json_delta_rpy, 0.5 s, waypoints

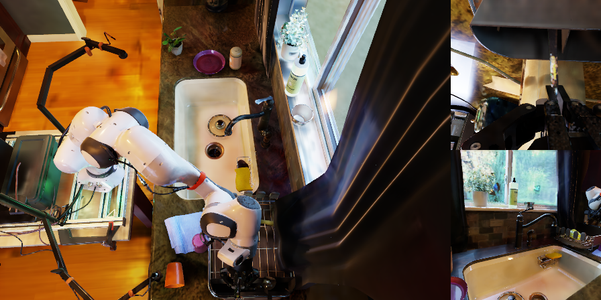R 581 -530 215, -8 -66 -75, 100 -4 -7, 7. Camera 522 -549 1284, 3 45 -89, 100 -3 2

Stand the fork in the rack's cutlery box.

{"arm": {"position": {"x": -3.9, "y": -1.8, "z": -33.6}, "rotation": {"roll": -1.3, "pitch": -0.7, "yaw": -0.7}, "grip": 0.00}}
